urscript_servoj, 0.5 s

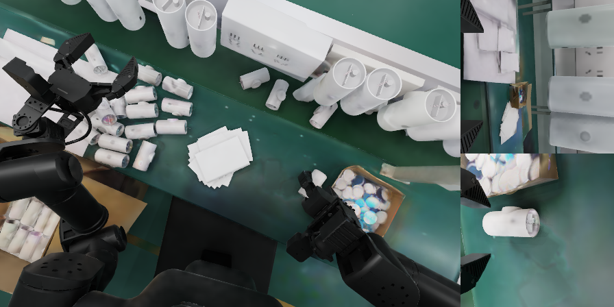R joints -19 -75 53 -154 62 10 93, 289 -225 85, 39 -17 -90, 41 91 1, 63. L joints 3 13 34 -144 7 62 -43, 485 342 264, 94 -25 -25, -26 -97 -2, 108. Camera 264 29 764, 7 2 -100, 23 -97 0
servoj([-0.3258, -1.3078, 0.9267, -2.6794, 1.0851, 0.1727, 1.6314]) # right
rq_move(105) # right
servoj([0.0463, 0.2244, 0.5941, -2.5083, 0.1286, 1.0853, -0.7483]) # left
rq_move(0) # left

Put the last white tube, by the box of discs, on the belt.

servoj([-0.3843, -1.3401, 0.9835, -2.6899, 1.0542, 0.1926, 1.6129]) # right
rq_move(103) # right
